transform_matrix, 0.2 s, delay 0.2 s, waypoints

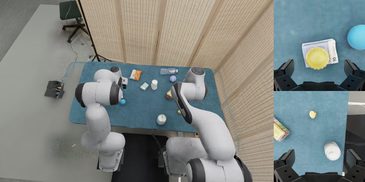R 330 -246 319, -1 -2 -100, -100 -1 1, 85. L 500 247 70, 0 0 -100, -100 1 0, 85. Camera -167 49 1265, 50 2 -87, 7 -100 1
right matrix: 0.010 -1.000 -0.010 0.330 -1.000 -0.010 -0.015 -0.246 0.015 0.011 -1.000 0.319; gripper: 0.085
left matrix: -0.010 -1.000 -0.002 0.500 -1.000 0.010 -0.002 0.247 0.002 0.002 -1.000 0.070; gripper: 0.085

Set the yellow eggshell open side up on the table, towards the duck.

left matrix: -0.012 -1.000 -0.003 0.503 -1.000 0.012 -0.001 0.246 0.001 0.003 -1.000 0.063; gripper: 0.070
